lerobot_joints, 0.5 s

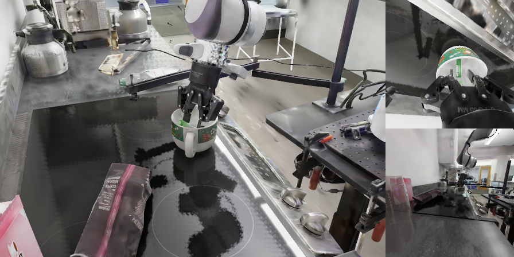R joints -17 22 -12 -134 65 157 -106, 463 -262 66, 32 13 -94, -29 96 3, 49. Camera 804 384 515, -40 -75 -53, -88 47 0
{"j1.pos": -17.4, "j2.pos": 22.4, "j3.pos": -12.4, "j4.pos": -133.5, "j5.pos": 64.8, "j6.pos": 156.8, "j7.pos": -106.1, "grip.pos": 55}

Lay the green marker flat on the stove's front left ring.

{"j1.pos": -17.2, "j2.pos": 22.7, "j3.pos": -12.1, "j4.pos": -133.6, "j5.pos": 65.1, "j6.pos": 158.9, "j7.pos": -106.6, "grip.pos": 56}
